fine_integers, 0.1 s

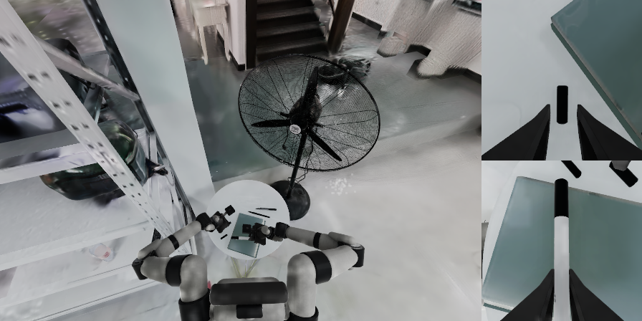R 327 -24 39, 5 57 -82, 100 -9 0, 14. L 418 108 34, 26 -39 -88, -83 -56 0, 27. Camera -73 2 1182, 64 1 -77, -3 -100 -3
32709,-2428,3884,-19641,-17942,-6187,1411,41762,10777,3398,25154,-13301,6256,2694

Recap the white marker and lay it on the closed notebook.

32727,-2395,3909,-19625,-17948,-6213,2594,41706,10739,3350,25138,-13351,6310,2741
